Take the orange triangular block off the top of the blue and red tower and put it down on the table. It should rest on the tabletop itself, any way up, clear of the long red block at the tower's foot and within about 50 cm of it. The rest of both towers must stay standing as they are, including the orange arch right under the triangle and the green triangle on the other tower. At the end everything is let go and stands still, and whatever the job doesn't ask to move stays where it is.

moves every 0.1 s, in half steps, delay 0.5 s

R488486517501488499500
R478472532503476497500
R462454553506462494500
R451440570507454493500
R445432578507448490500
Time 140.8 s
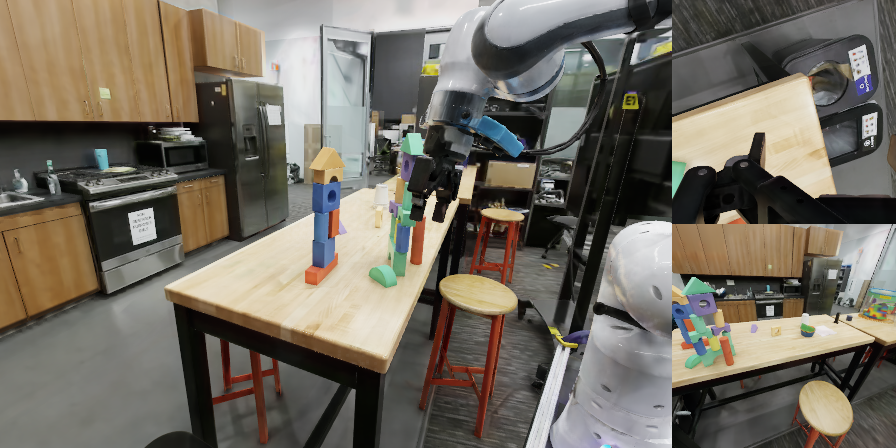C518 R539547390483597485434477428087e647480327

R442430584507444487500
R441430585507444487500
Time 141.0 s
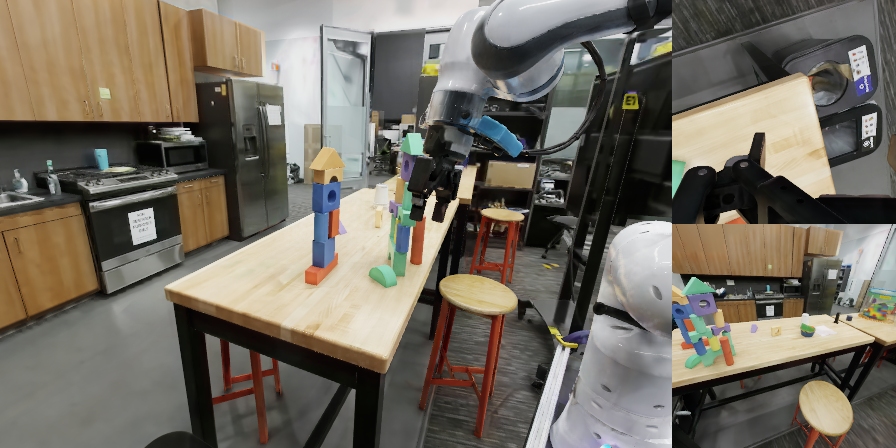C518 R539546391483597485436477427087e646479328

R439430587507442487500
R439430587507442487500
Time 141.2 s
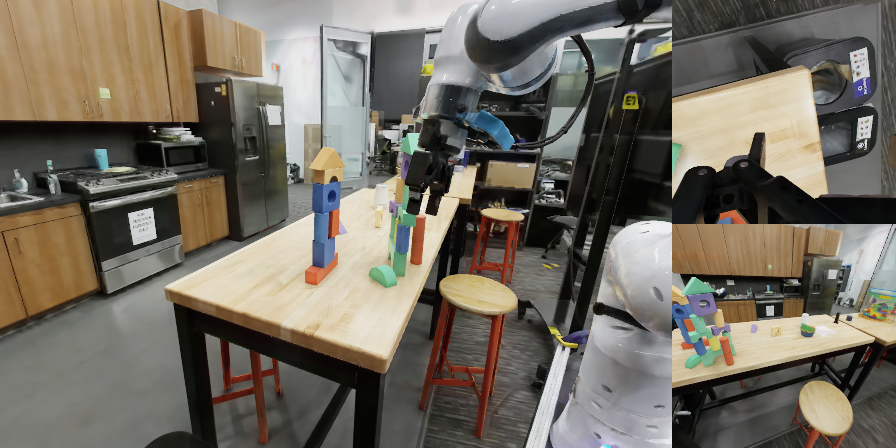C518 R537543394484598486443479421087e644477331

R440430588509444486500
R439430589509444486500
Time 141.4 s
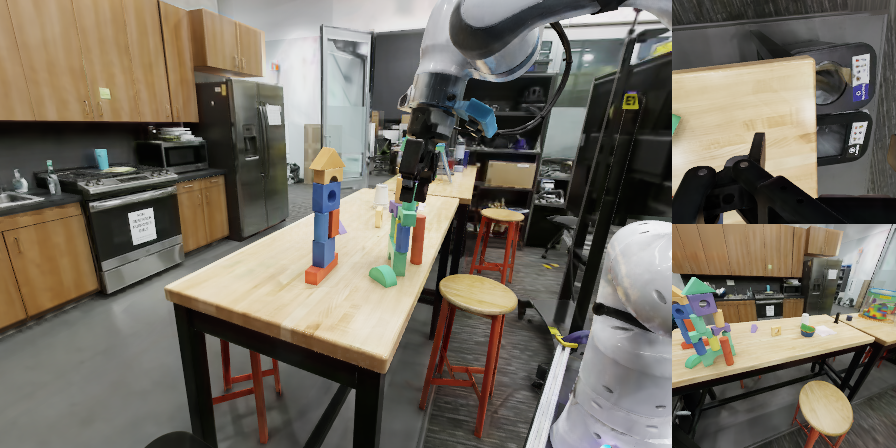C518 R533539399487598487453482414087e639474336

R439432589509444486500
R440434588509446489500
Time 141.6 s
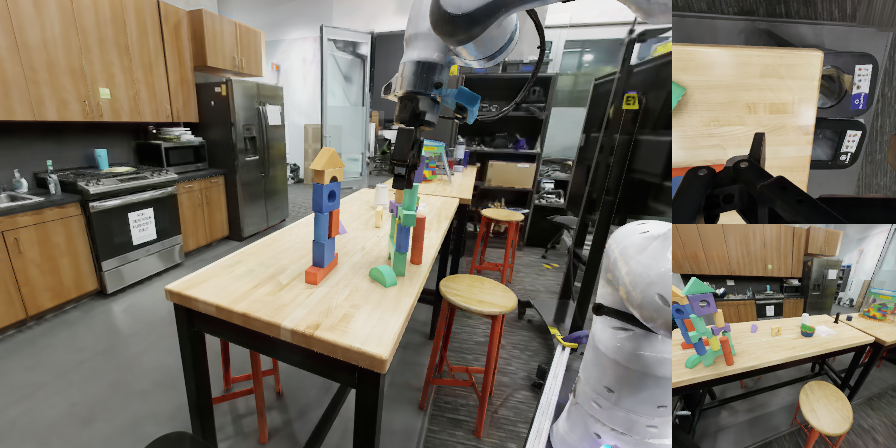C518 R530535403489599487462484409087e635471340

R440438588509446489500
R454450570507458490500
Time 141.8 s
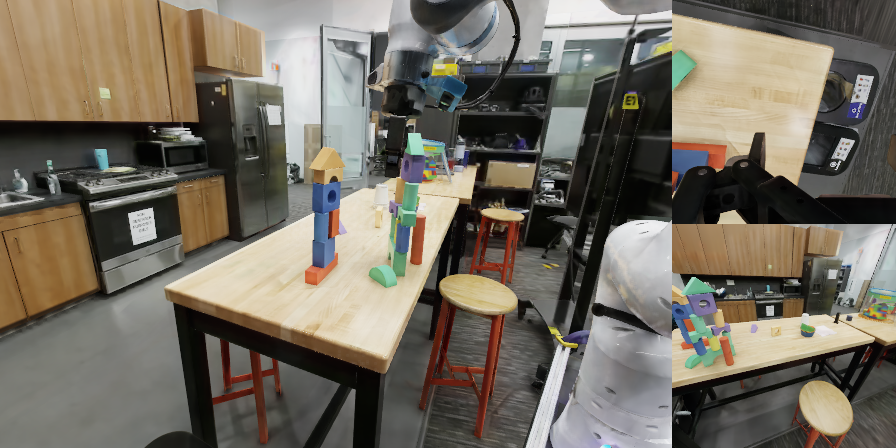C518 R526531409493599488475487404087e628469346

R455454569507460490500
R452454571507458490500
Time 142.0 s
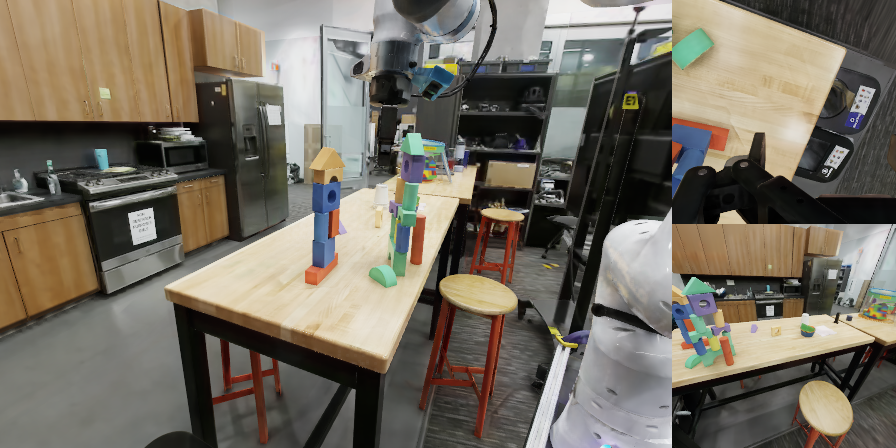C518 R521525416498600491492491401087e619467352

R461458560506464492500
R456460567506462492500
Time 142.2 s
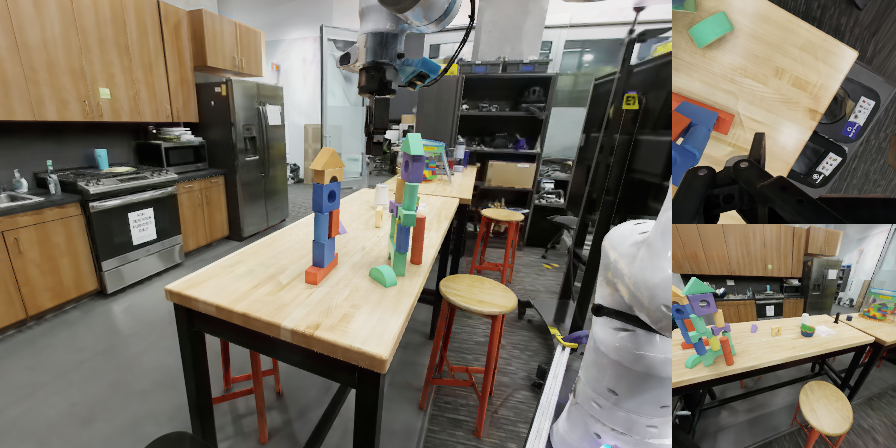C518 R518522420500600492502492400087e614467355

R451460573509458492500
R459466564509464492500
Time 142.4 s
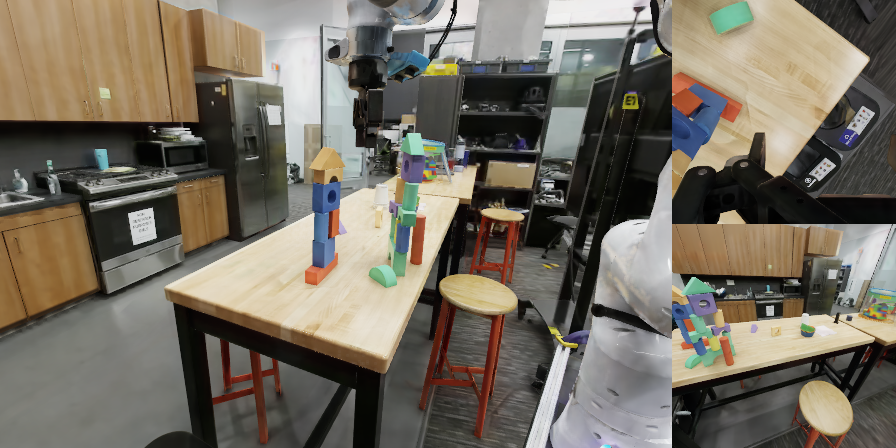C518 R513518426503600495516494401087e606467359

R454468570509462492500
R449472577509460492500
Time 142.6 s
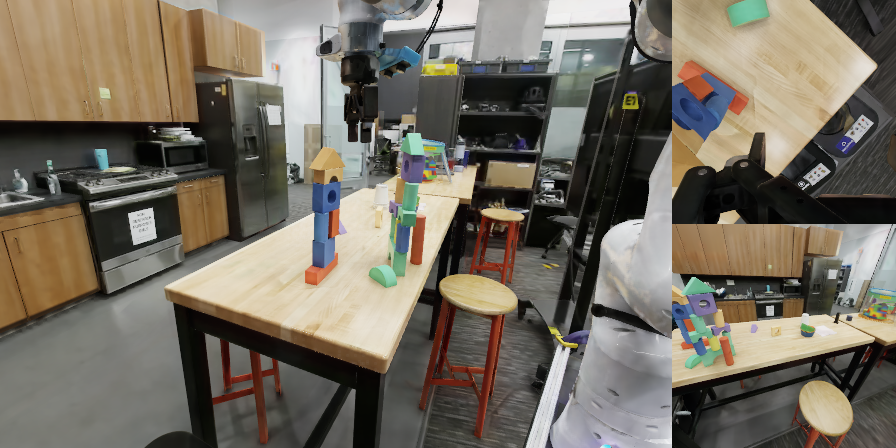C518 R510515430505600497525496403087e601467362

R458474569507466493500
R456482573507464493500
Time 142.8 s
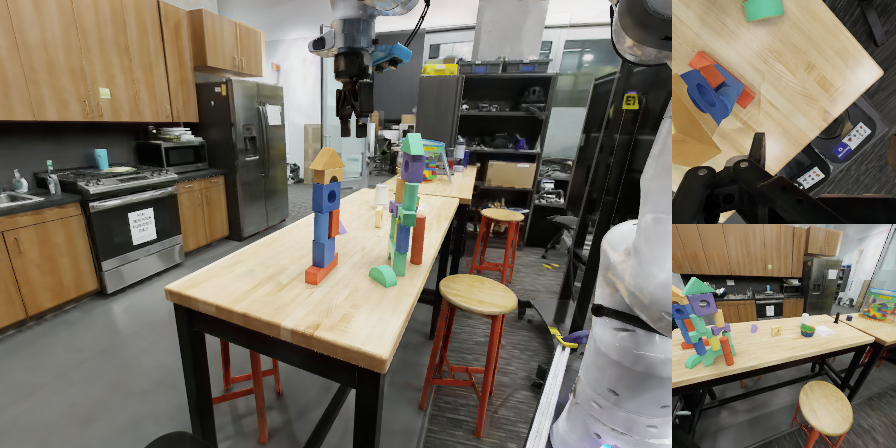C518 R508514433506600498531496405087e597468364

R458488571507464493500
R459490570507466493500
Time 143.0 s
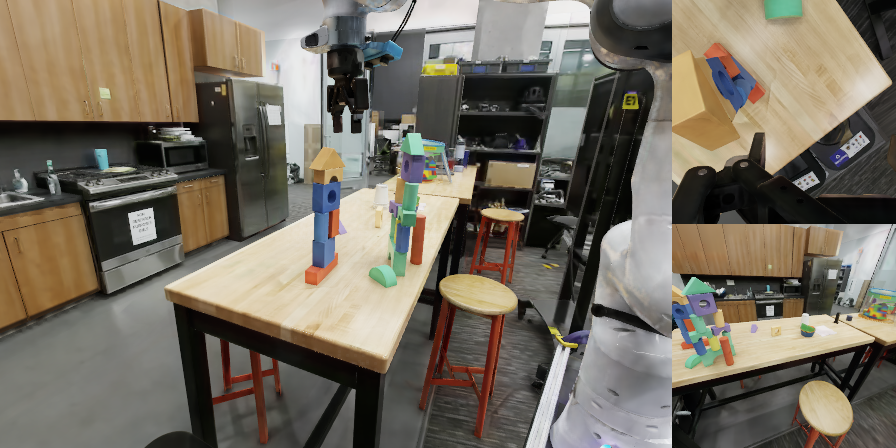C518 R504512439507600501543498410087e591470368

R471492553507476493500
R477496548506480494500
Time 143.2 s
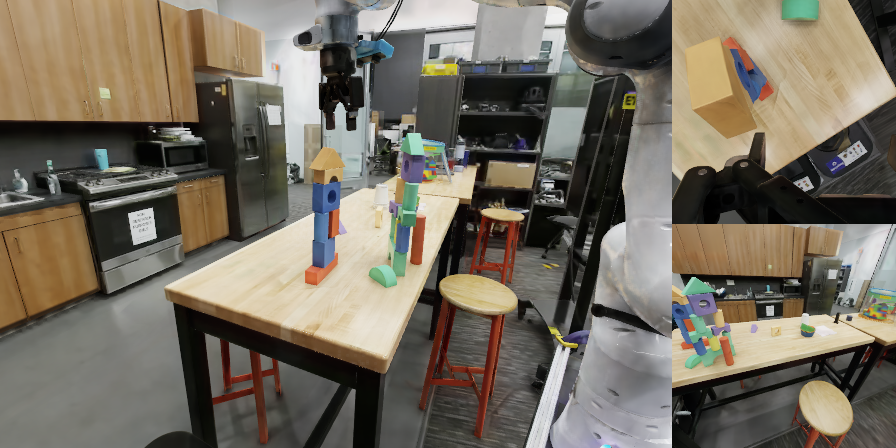C518 R501510443508600504551499414087e586472370

R481498541506480494500
R485496537504482496500
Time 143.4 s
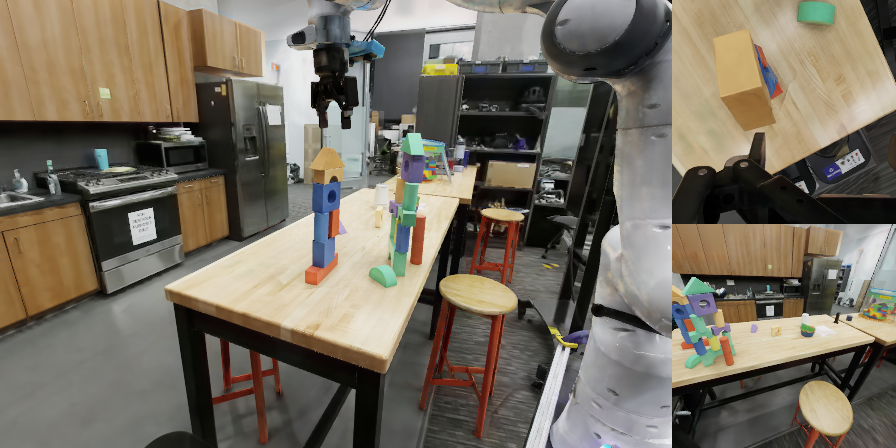C518 R497510447509599506558499419087e581475373

R487496532504484496500
R490496530503486497500
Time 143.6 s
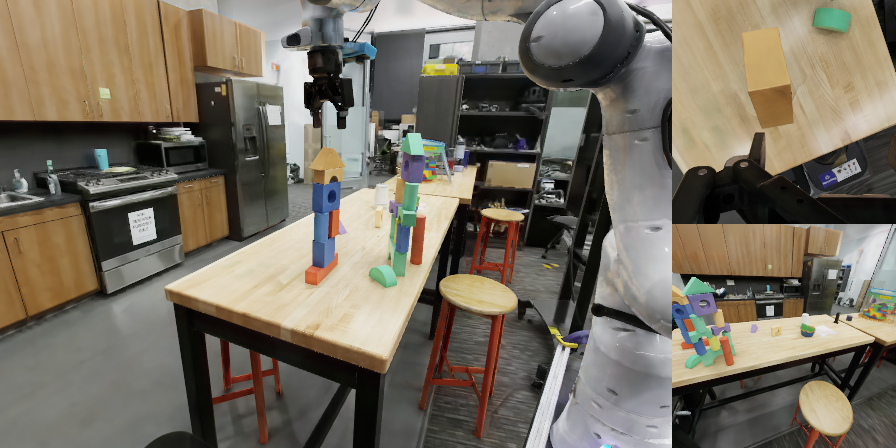C518 R495510450509599507563500423087e577477375

R492496527503486497500
R493496524503488497500
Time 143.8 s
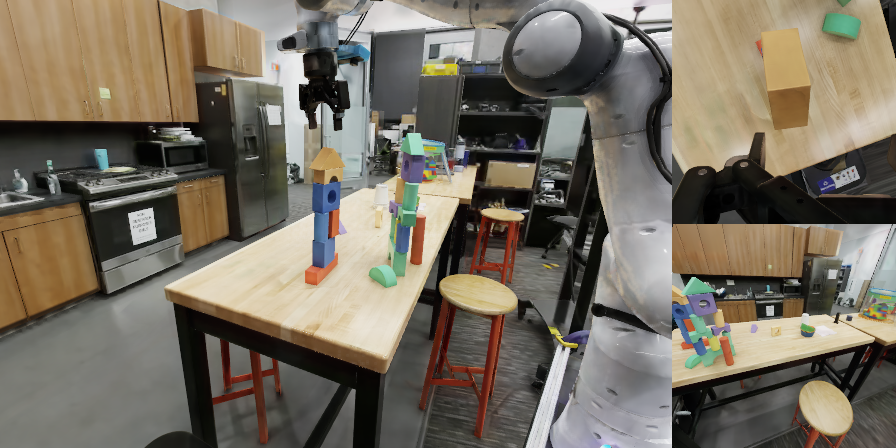C518 R493511454510599509567500426087e574479378

R493496524503488497500
R494496523503490497500
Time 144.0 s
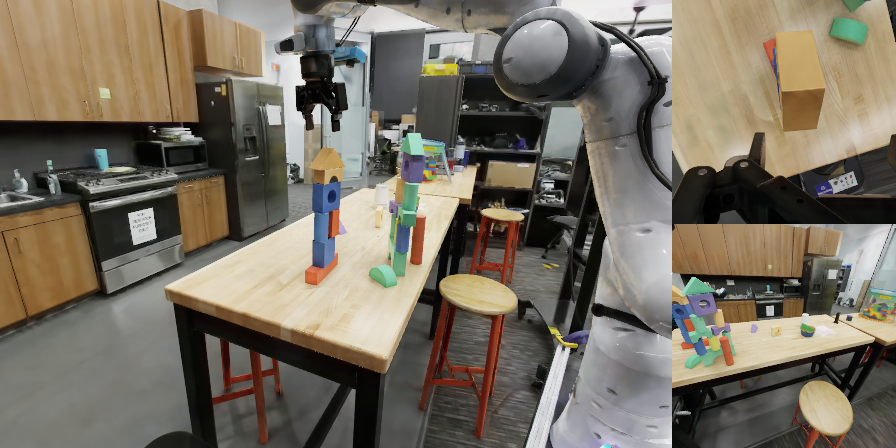C518 R491512456510599510571500430087e571481379

R497494517503492497500
R501492513503494497500
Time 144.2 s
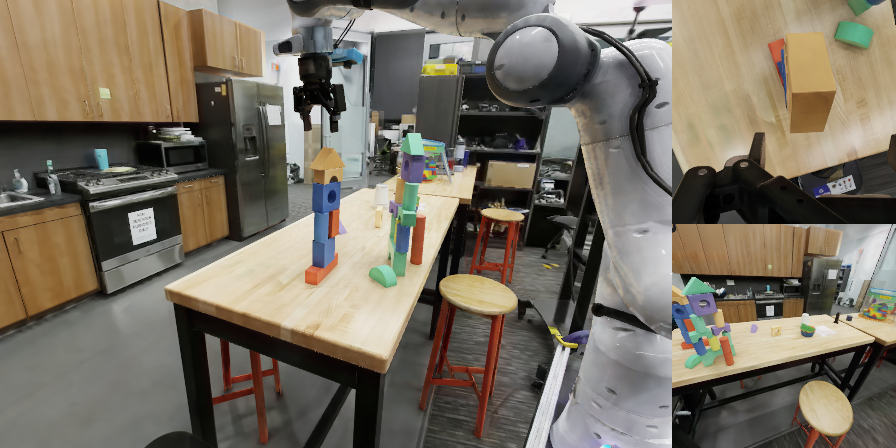C518 R490512458510599511573500432087e570482380

R503490509
R504490507
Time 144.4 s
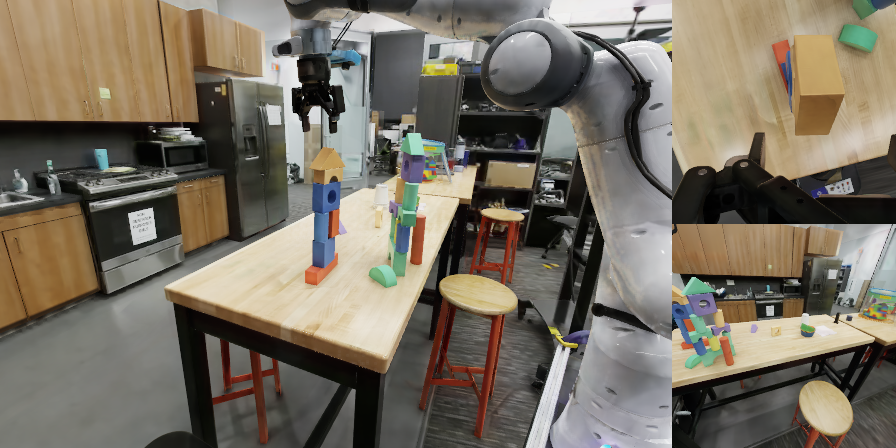C518 R489513459510599512575500434087e569483381

R503490506
R503492506
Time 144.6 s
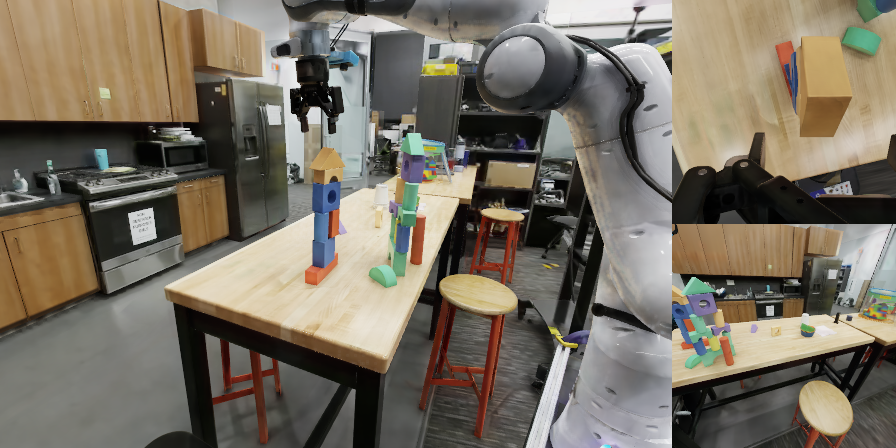C518 R488513460510599512576500435087e568484382

R501496504
hold
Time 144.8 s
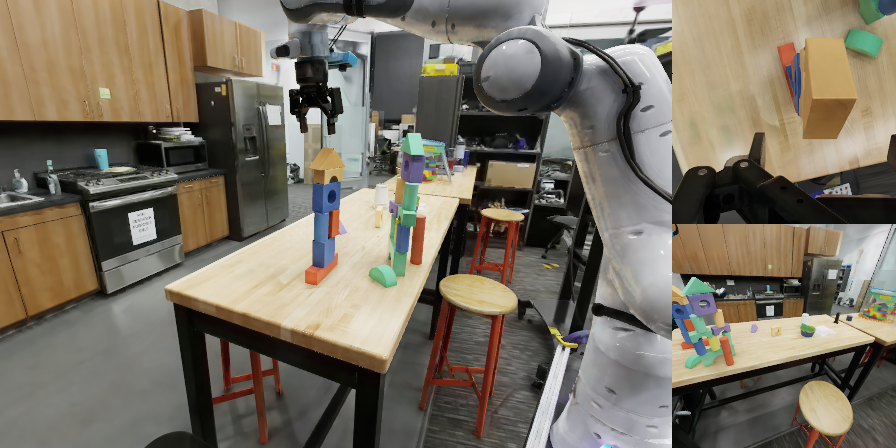C518 R488513461511599513577500436087e568485382

hold
hold
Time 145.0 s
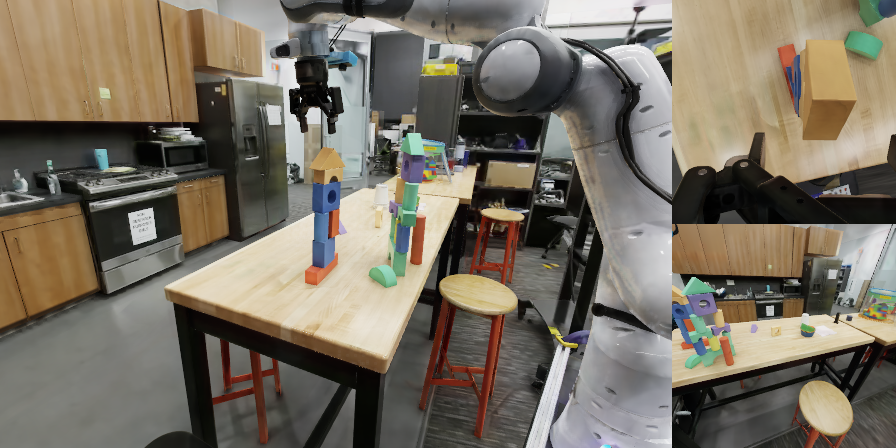C518 R488513461511598513577500437087e567485382

hold
hold
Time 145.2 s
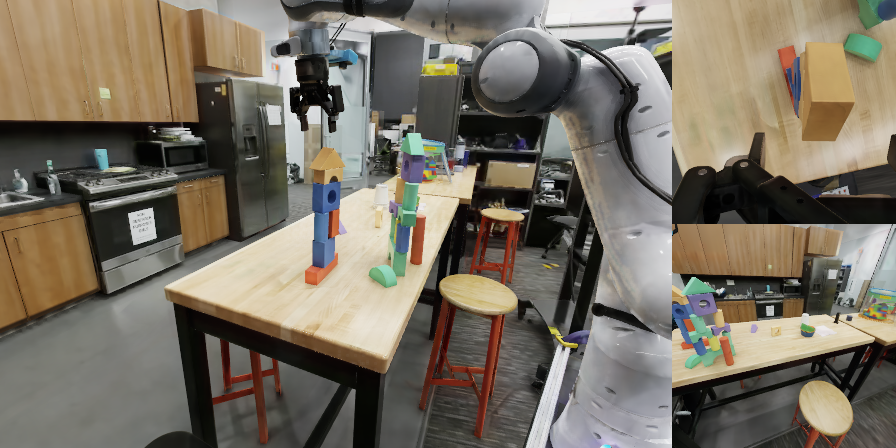C518 R488512461511598514578500437087e567485383

hold
R507502502
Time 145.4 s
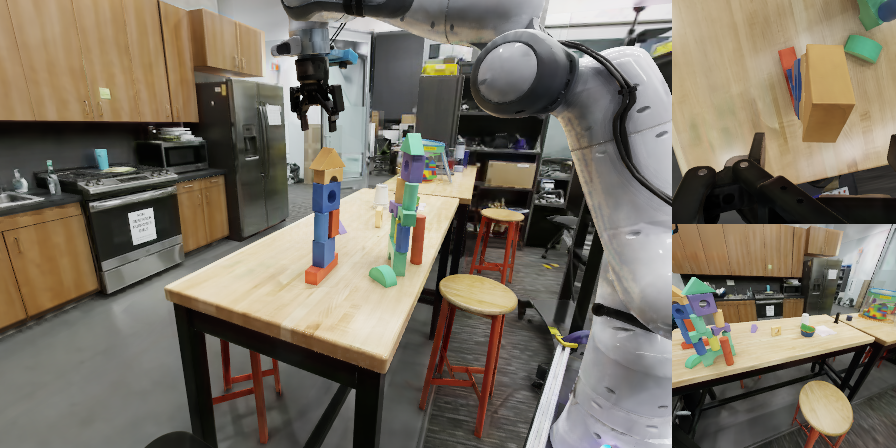C518 R489512462511598514578500437087e567486383

R513504502
R518510505
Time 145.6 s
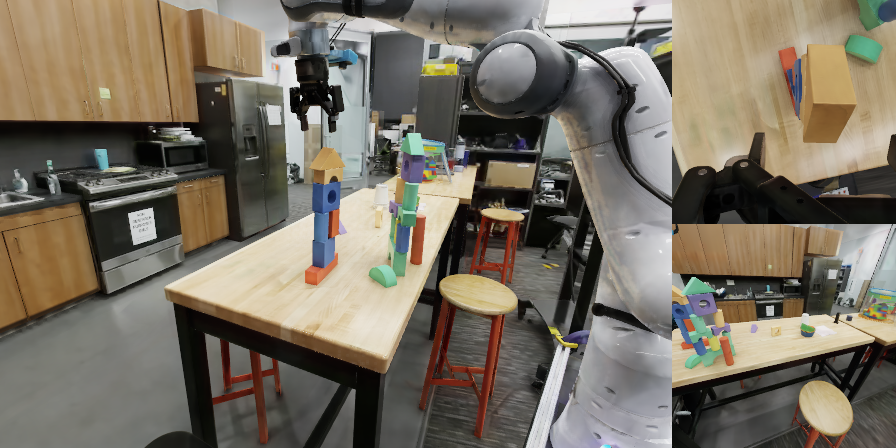C518 R488512462511598514578500437087e567486383

R524516505
R528530506
R531540506
R530558505
R528570500
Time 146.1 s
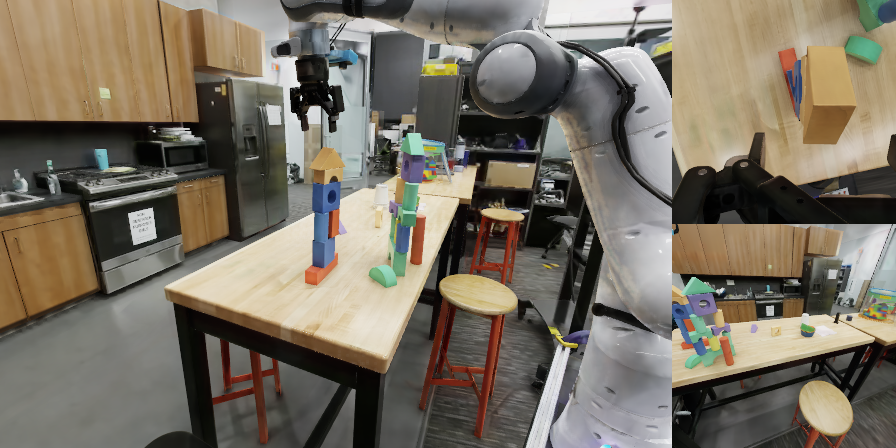C518 R489512462512598514578500437087e567486383

R527570496500500503477
R524564493500500503477
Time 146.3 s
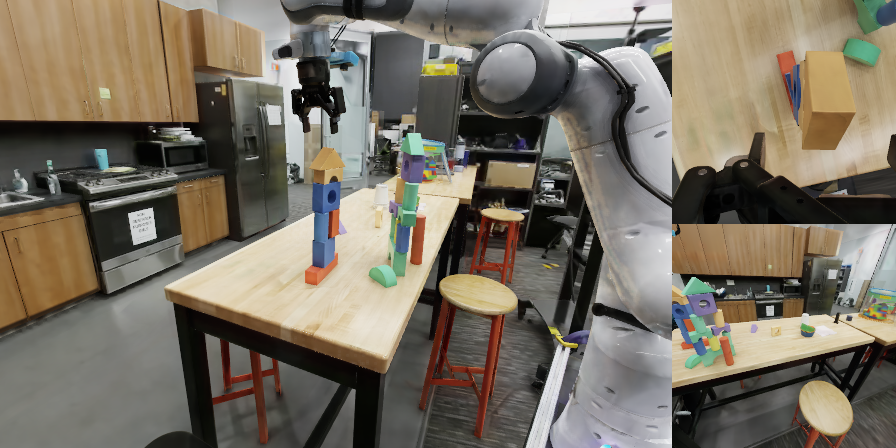C518 R490513463512598514578499437087e567485383

R523548489499502504480
R520532489500502506490
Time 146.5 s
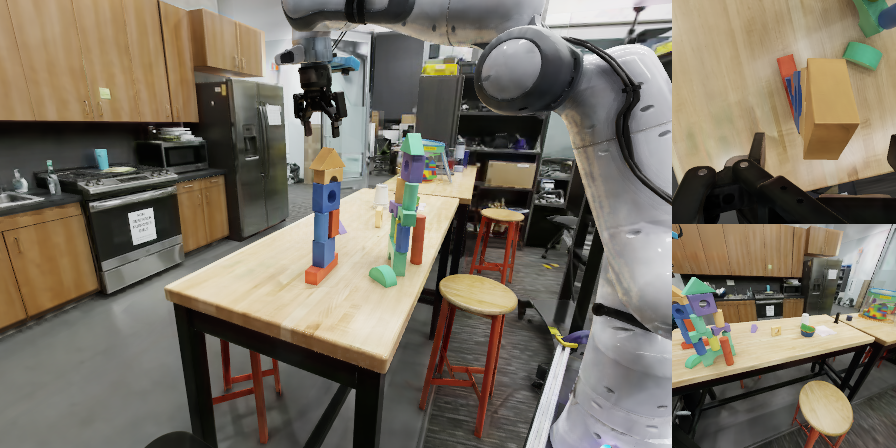C518 R491516465512598514577499437087e569484383

R519518488
R516508488
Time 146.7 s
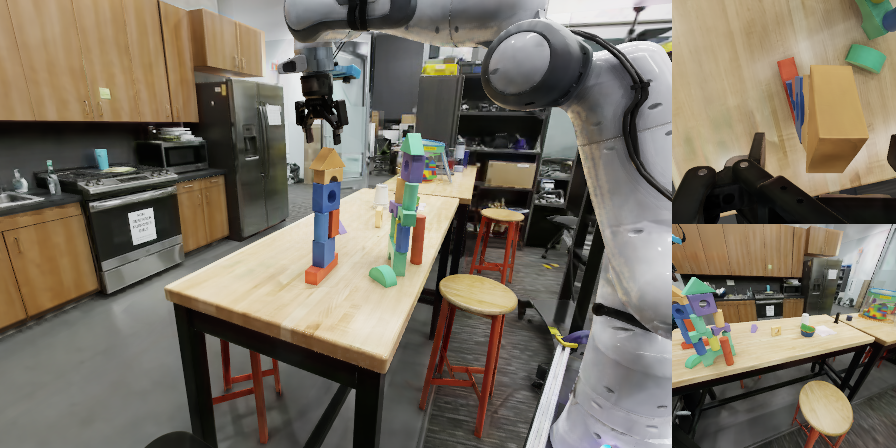C518 R492521466513598514578499437086e571483382

R513504487501502504460
R512502489501502504460
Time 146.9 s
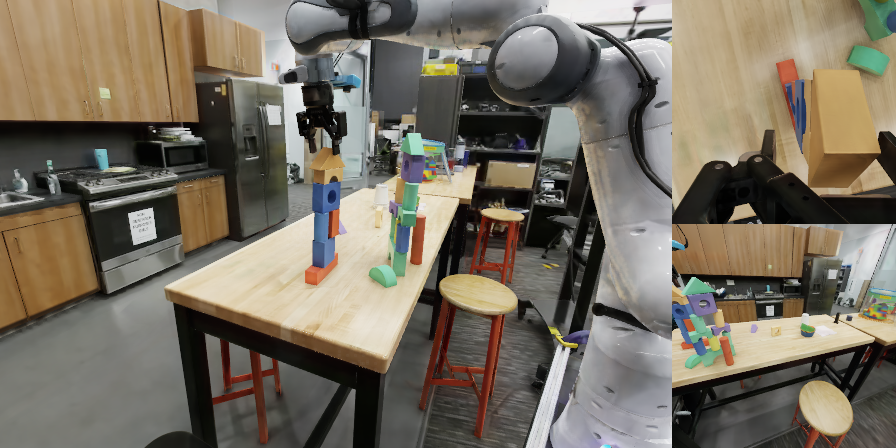C518 R492526467513598514578498437069e572482381

R510504490501502504460
R509504489501502504460
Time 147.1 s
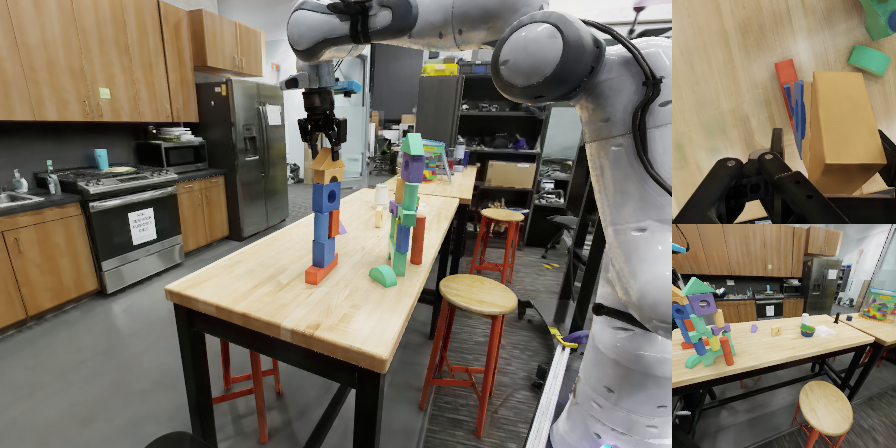C518 R493528467513598513578498437064e573481381

R510506487500502503460
R510512487499502501462
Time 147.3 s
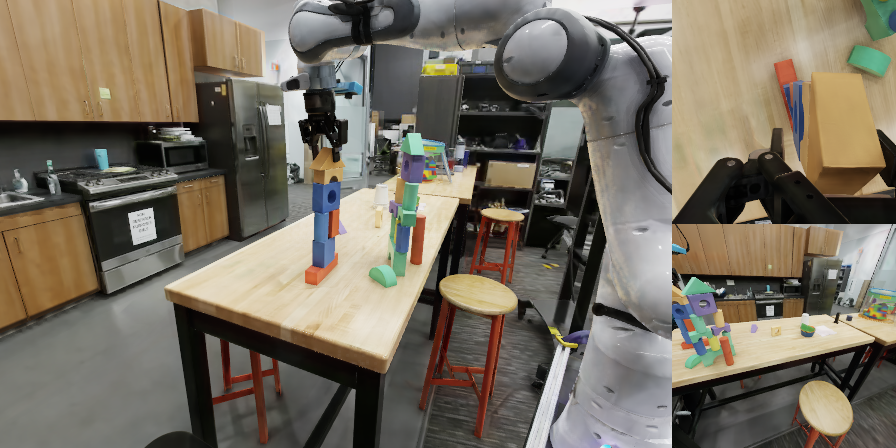C518 R493529466513598513578498437063e574480380

R509518489499504499462
R503518492497502497462
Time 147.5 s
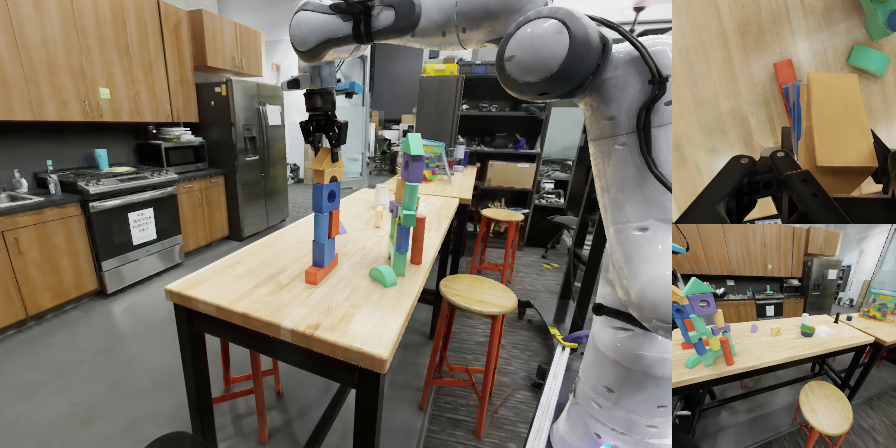C518 R494528466512598513578499437047e574480380

R500514497
R499506501
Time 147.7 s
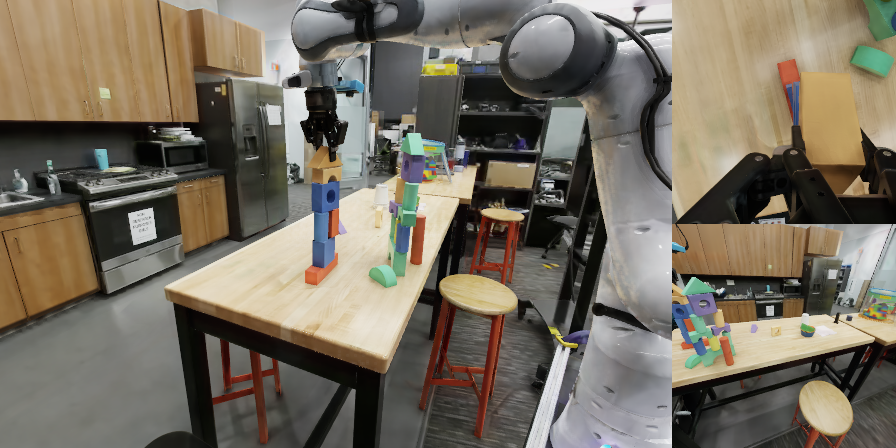C518 R494527466511598515578501438037e575479379

R499506501
R499506501
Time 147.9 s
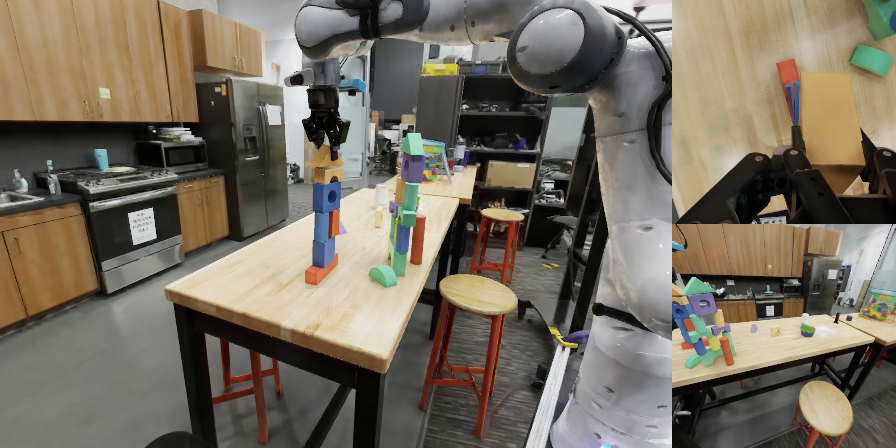C518 R495527466510598515578501437037e577478378

R499492501
R499480501
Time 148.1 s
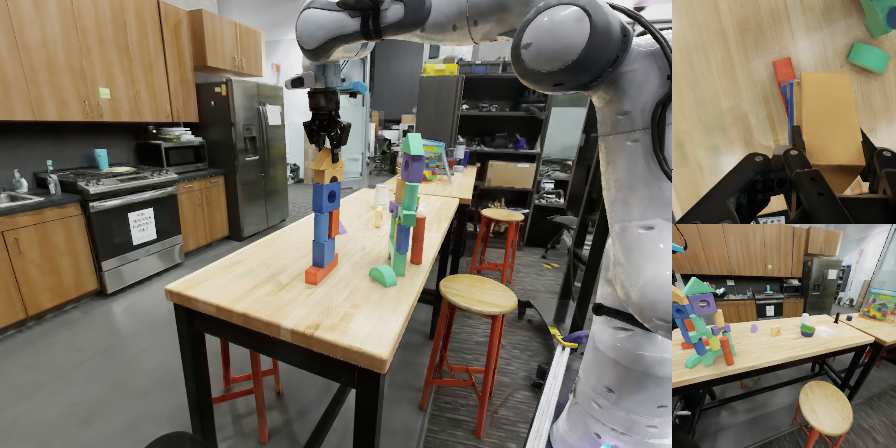C518 R495528465510598514578501437037e577478378

R499452501
R499426501
R497432506
R493450510
R491474511
R491488511
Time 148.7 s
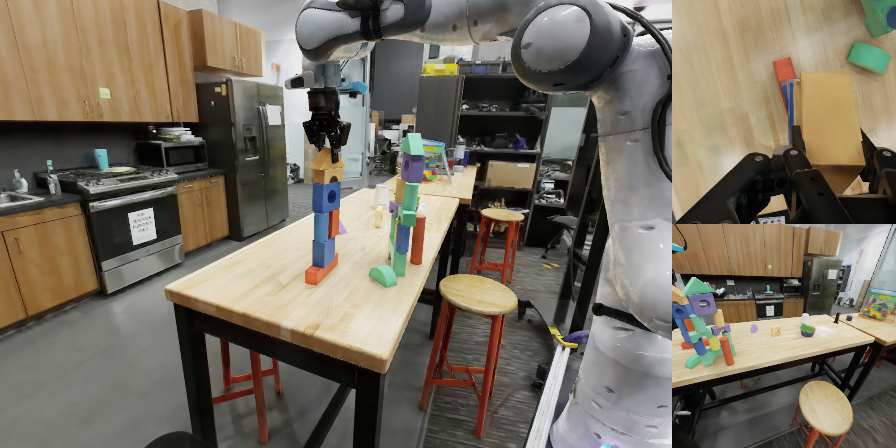C518 R495528465511598514578500437037e577478378

R491492511
R493490510
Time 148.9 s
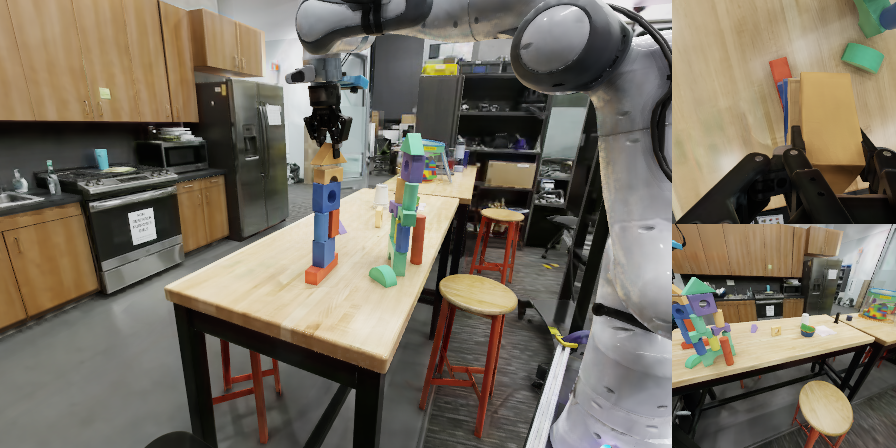C518 R496524464511598514577500436037e577478378

R491486511
R493482510
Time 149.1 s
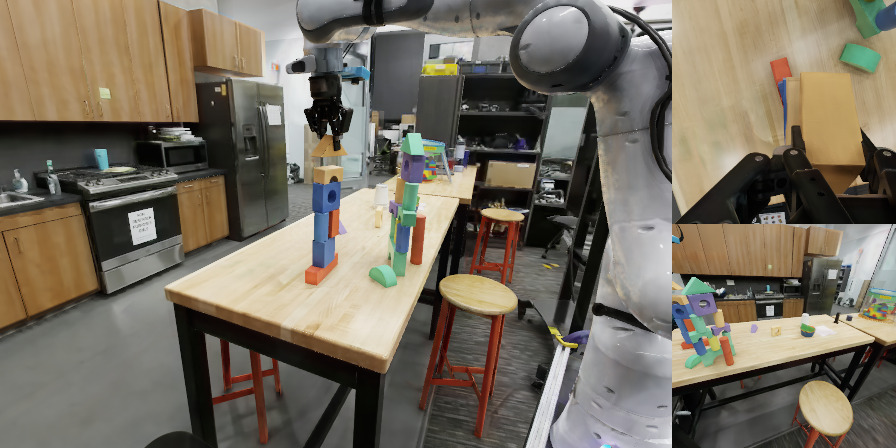C518 R496520464511598514577501436037e577478378

R496480507
R497482503
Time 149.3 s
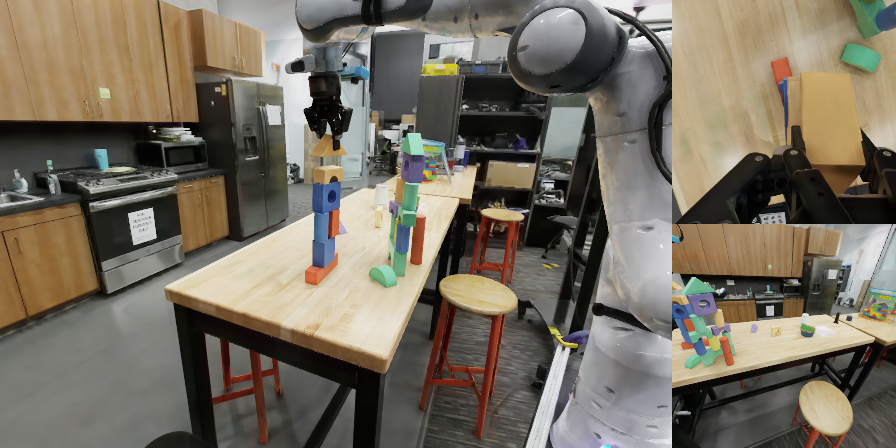C518 R496520464511598514577500436037e576478378

R500488500
R499496499
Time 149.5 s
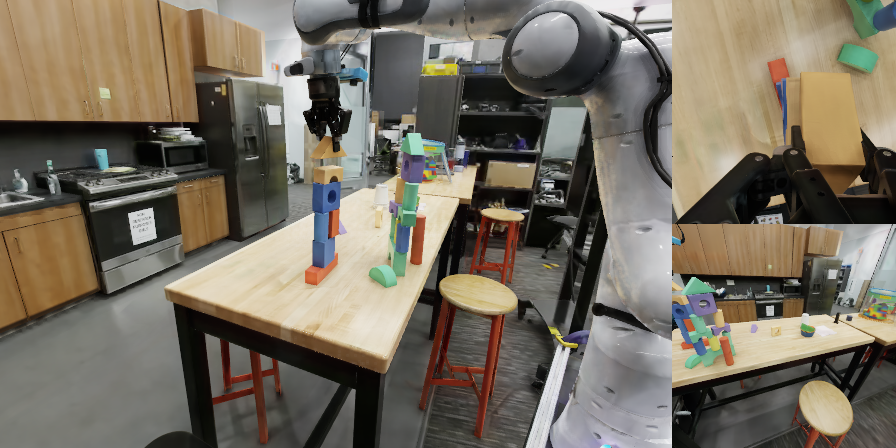C518 R496521464513598513577499436037e575479379

hold
R500506497
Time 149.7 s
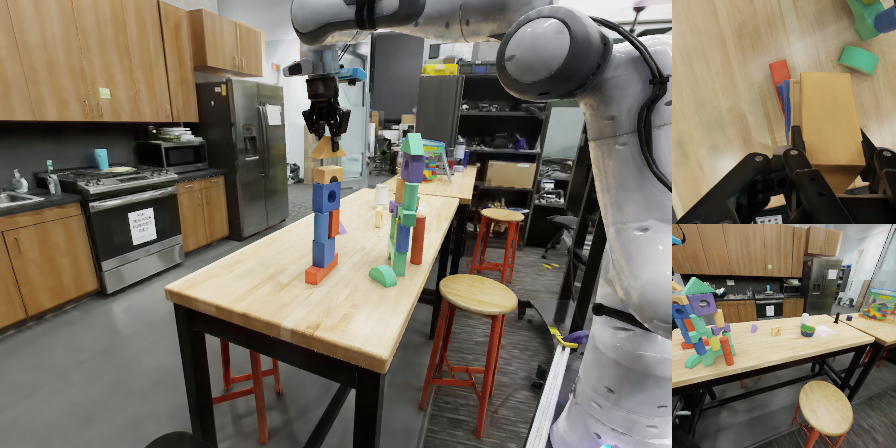C518 R495521465513598513577499436037e574480380

R501506499
R501504499
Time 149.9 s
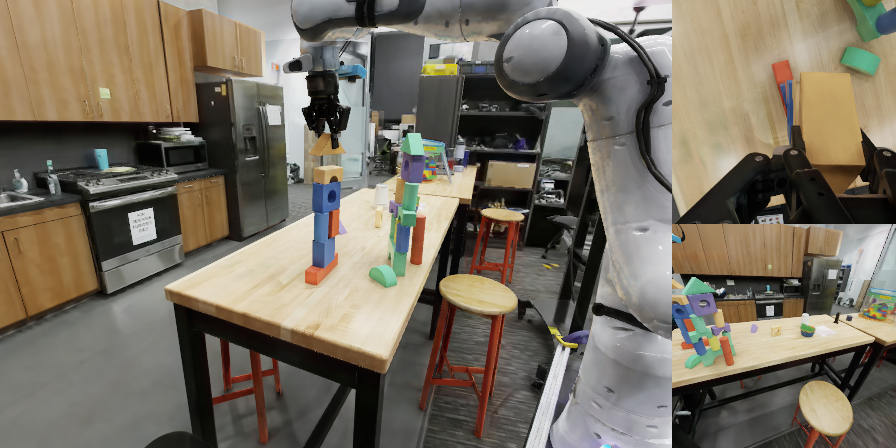C518 R495519465512598514577499437037e574480380

hold
hold
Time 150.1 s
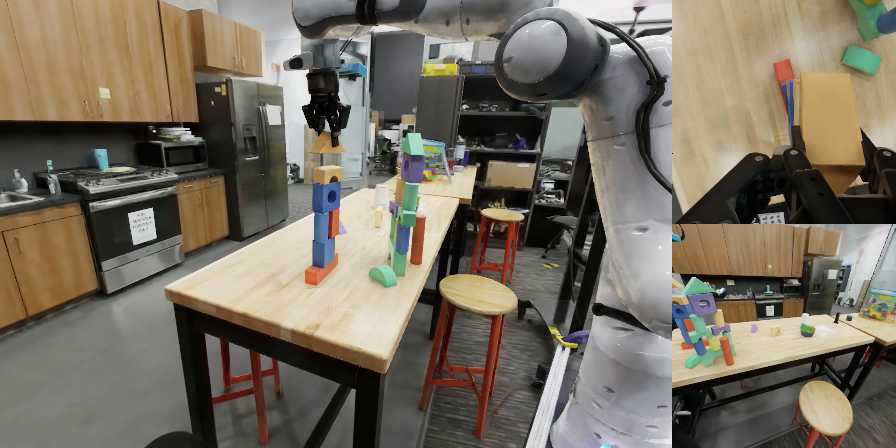C518 R495518465511598514578500437037e574480380

hold
hold
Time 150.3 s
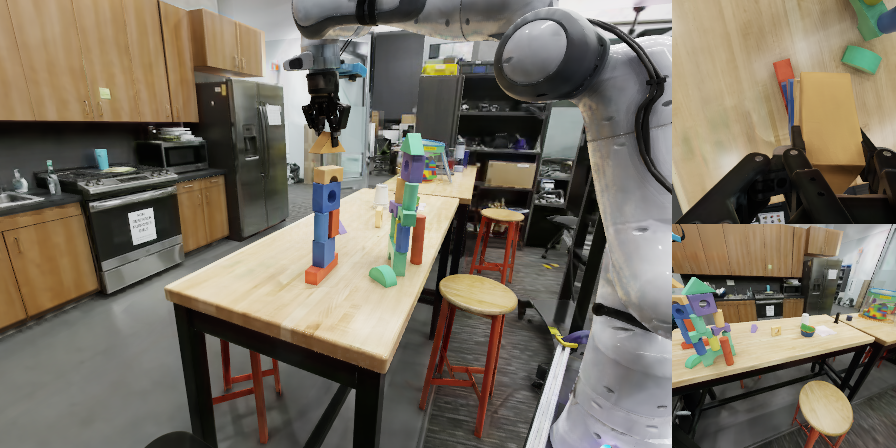C518 R495518465511598514578500437037e574480380

hold
hold
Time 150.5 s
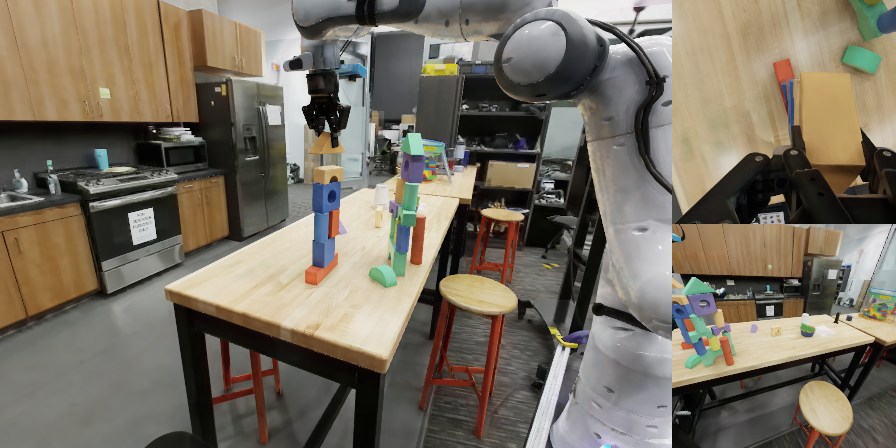C518 R495519465511598513578500437037e573480380

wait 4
R515498472501506501490
R531496445501510501490
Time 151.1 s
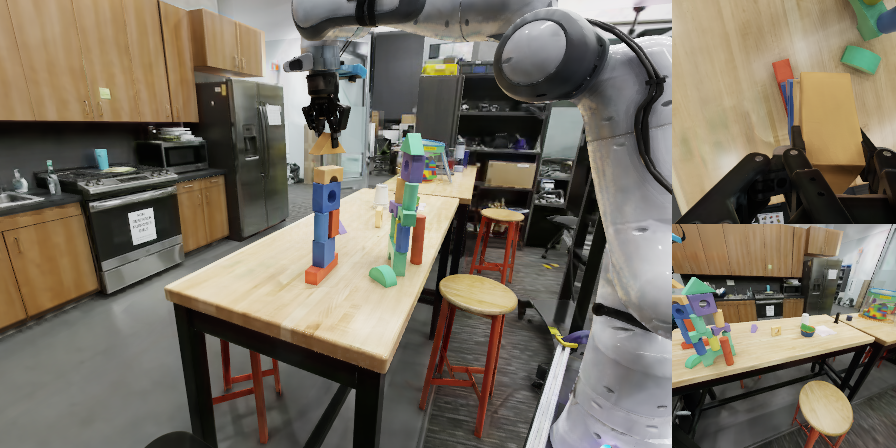C518 R495519465512598513578499437037e573480380

R544500424501514501490
R554504409503518500490
R558510408504518499490
R561526411506518500490
